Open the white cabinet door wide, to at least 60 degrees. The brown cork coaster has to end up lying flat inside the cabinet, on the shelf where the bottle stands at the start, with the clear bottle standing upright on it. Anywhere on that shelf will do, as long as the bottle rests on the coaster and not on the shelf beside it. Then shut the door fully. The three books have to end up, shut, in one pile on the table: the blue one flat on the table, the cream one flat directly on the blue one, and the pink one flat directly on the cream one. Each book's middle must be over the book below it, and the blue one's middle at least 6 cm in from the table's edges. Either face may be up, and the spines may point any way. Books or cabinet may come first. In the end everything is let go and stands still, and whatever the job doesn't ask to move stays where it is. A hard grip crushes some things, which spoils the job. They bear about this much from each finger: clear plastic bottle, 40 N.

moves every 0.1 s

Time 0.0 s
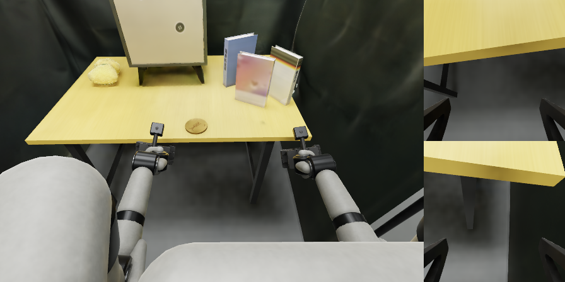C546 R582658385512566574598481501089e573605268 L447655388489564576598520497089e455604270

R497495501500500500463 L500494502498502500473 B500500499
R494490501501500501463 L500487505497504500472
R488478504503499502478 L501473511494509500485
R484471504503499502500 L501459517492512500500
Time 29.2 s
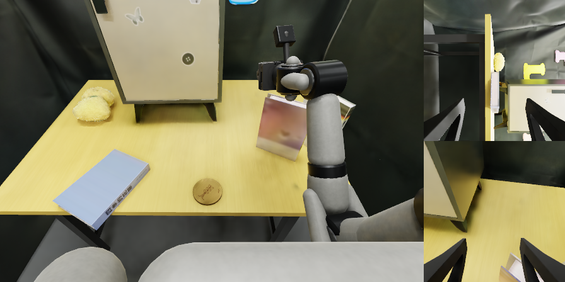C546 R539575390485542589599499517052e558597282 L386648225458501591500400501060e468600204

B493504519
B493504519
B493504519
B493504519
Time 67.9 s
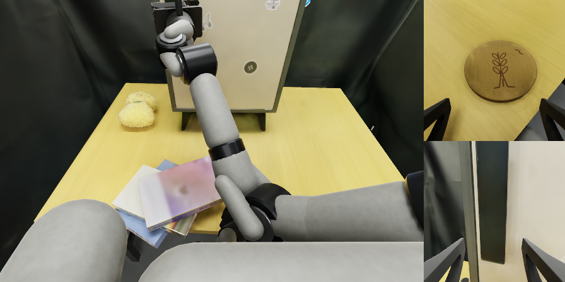C545 R477532401474484595597500526056e524581290 L534648318563551559568501427088e443599234

R493488519 L512509506
R495490516 L511506505
R496493510e505489512 L512503505
R497495507e508492511 L512501506
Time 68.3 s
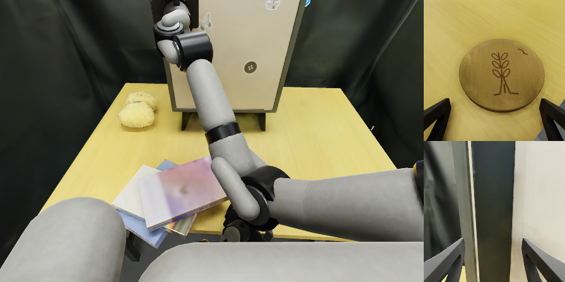C545 R475528407473483595596500527056e522575294 L537651321563551559568501427088e447601235

R499495502 L512498506
R502501502 L511498505
R502502501 L510498503
R502502501 L508499501
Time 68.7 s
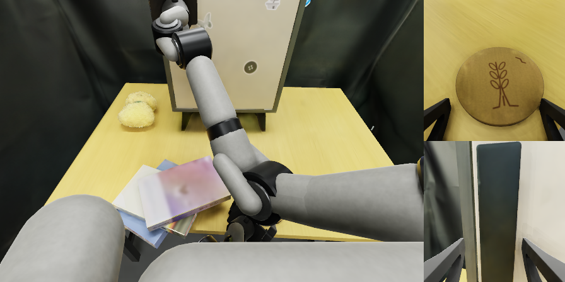C545 R474527407473482595596499527056e523574296 L539651323563550559568501427088e449603237

R502502501 L505500499
R502502501 L504500498
R502502501 L504500498
L504500498
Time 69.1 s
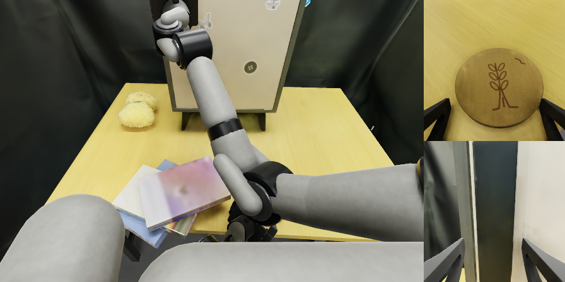C545 R475528407474483595596500527056e524574296 L540650323563550559568500427088e450603237

L504501498
L503500498
hold
hold
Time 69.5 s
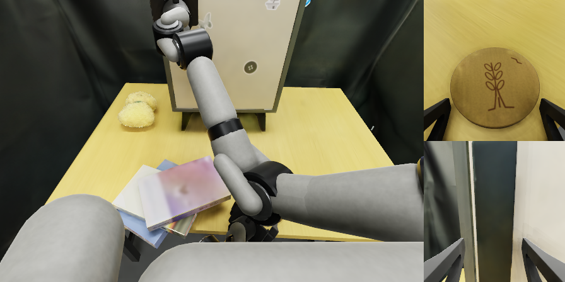C545 R475528407474483595596500527056e524574296 L541651323564550558568500426088e450603237

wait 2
R500500500500500500495 L500499500500500499495
R500499500500500500495 L500500500500500499495
R500500500500500500490 L500500501500500499493
R500500500500500500490
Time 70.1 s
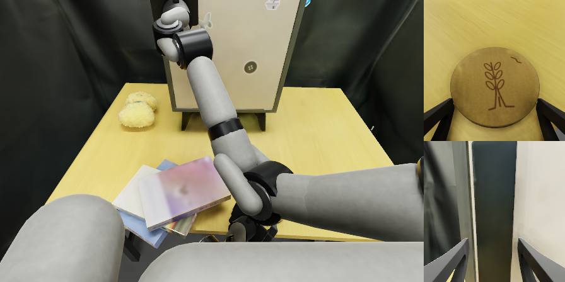C545 R475528407474482595596500527045e524574296 L541651322564550558567499426081e450603237

R500500500500500500490
R500500500500500500490
R500500500500500500490
R500500500500500500490
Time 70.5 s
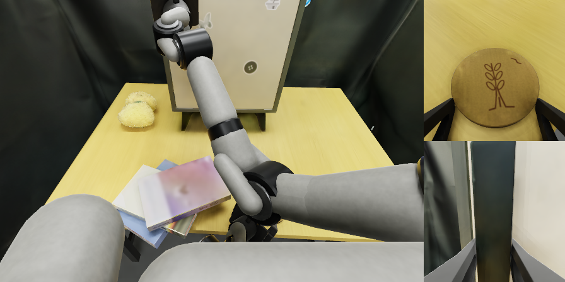C545 R475528408474482595596500526031e524574296 L541650322565550558567499426080e450603237

R499500499500499500490
R499500499500499500490
R499501500500500499495
R499501500500500499495
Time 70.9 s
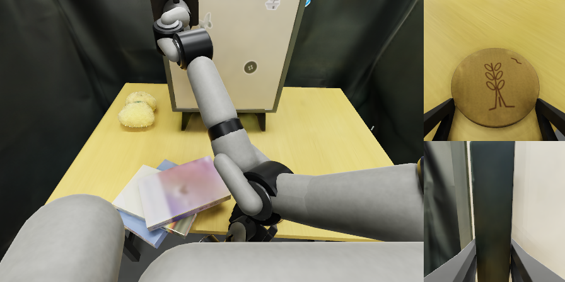C545 R475528408474482595596500526030e524574296 L541650323565550558567499426080e450603237

R499500500500500500495
R500500500500500500505
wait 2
L500500500500500500510
L500500499500500500510
L500500500500500500506
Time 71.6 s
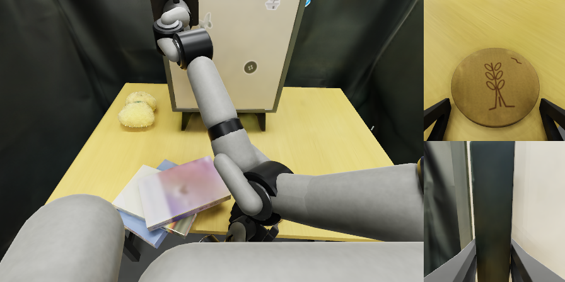C545 R475528408474482595596500526030e524574296 L541651323565550558567499426089e450603237

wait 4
L501500501
L502500502
L504500503
L503500503
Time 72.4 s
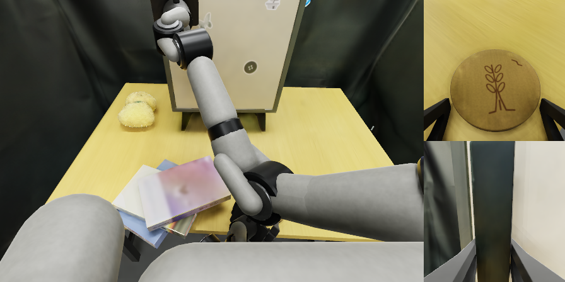C545 R475528408474482595596500526030e524574296 L542651323565549558567499426089e451603238

L502499503
hold
hold
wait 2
L500501499500500501495
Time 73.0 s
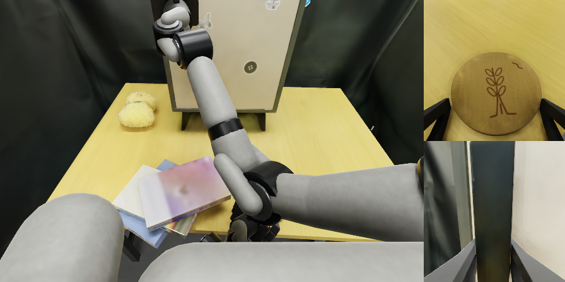C545 R475528408474482595596500526030e524574296 L542650324565549558567499426088e451604238

L500501499500500501495
L500500500500500501493
L500500500
hold
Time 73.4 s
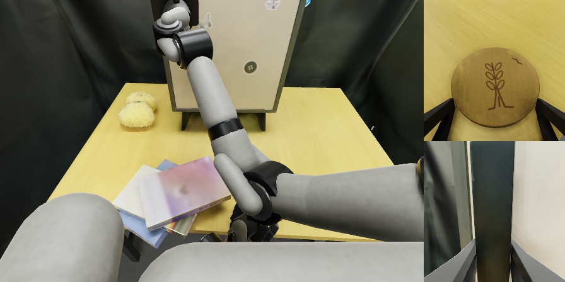C545 R475528408474482595596500526030e524574296 L542651324564550558567499426080e451604238

hold
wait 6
L500500500500500500510
L500500500500500500510
L500500500500500500506
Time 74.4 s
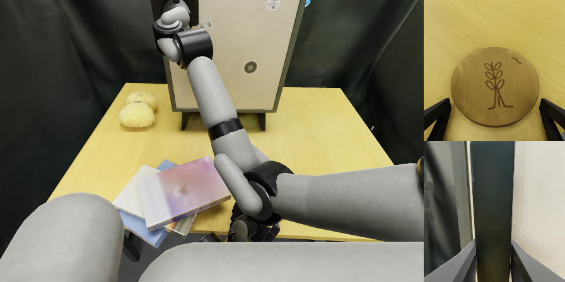C545 R475528408474482595596500526030e524574296 L542651324564550558567499426089e451604238

hold
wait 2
L501499500499499499500
L501498501498499498500
L500495501497497497500
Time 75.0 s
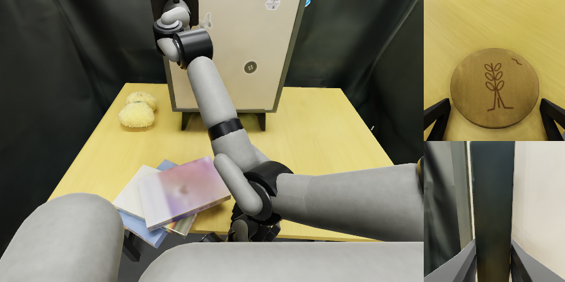C545 R475528408474482595596500526030e524574296 L542650324564550558568498426089e452604238

L501492501495495495500
L501491504494493494500
L500492504493493494500
L501493507493491494500
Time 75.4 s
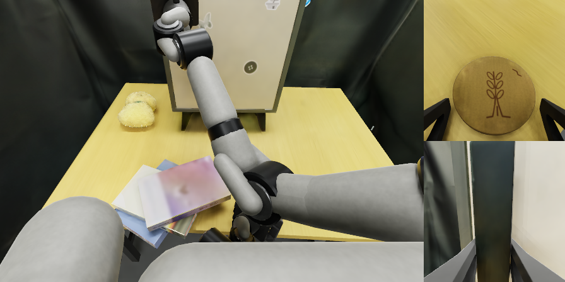C545 R475528408474482595596500526030e524574296 L543647325563551559573487433089e456605236

L502494510493490495500
L504496511493490495500e529508490
L505496513493490495500e532508490
L507499512495492496500
